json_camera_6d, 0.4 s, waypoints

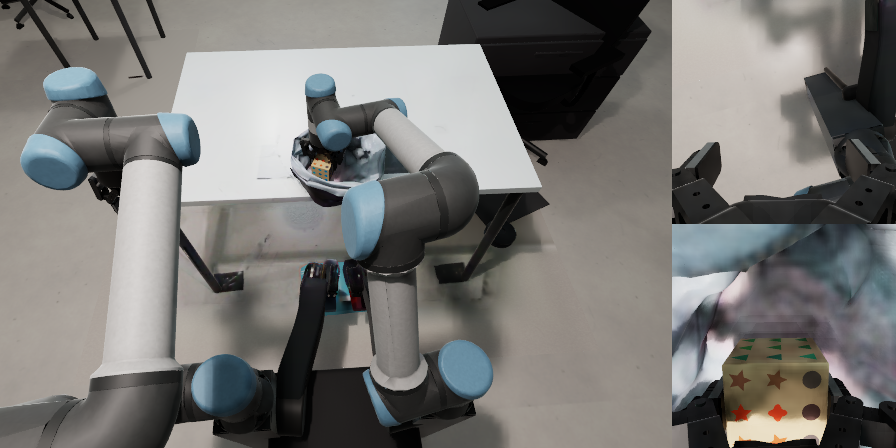R -38 -184 1196, 0 54 84, 94 28 -18, 54. L -400 -20 804, -1 66 75, 98 14 -11, 85. Camera 970, 0 -54 -84
{"right": {"position": [-0.038, -0.184, 1.196], "rotation": [0.331, -0.794, 0.510, 0.944, 0.278, -0.181], "gripper": 0.054}, "left": {"position": [-0.400, -0.020, 0.804], "rotation": [0.181, -0.736, 0.652, 0.983, 0.141, -0.114], "gripper": 0.085}}

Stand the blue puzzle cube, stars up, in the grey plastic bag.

{"right": {"position": [-0.038, -0.175, 1.210], "rotation": [0.331, -0.794, 0.509, 0.944, 0.278, -0.180], "gripper": 0.014}, "left": {"position": [-0.400, -0.020, 0.804], "rotation": [0.178, -0.737, 0.652, 0.984, 0.138, -0.112], "gripper": 0.085}}
